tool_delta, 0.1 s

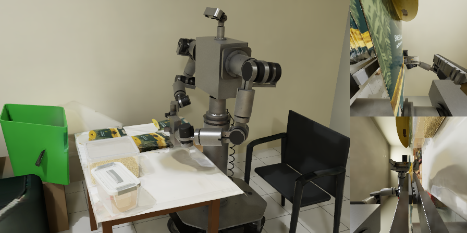R -17 730 1941, -9 1 -100, 0 100 1, 2. L -34 710 1824, -32 1 95, -1 -100 1, 78. Camera 908, 0 34 94, 100 0 0

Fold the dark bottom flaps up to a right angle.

R512500506500500500498 L488500498500503500499
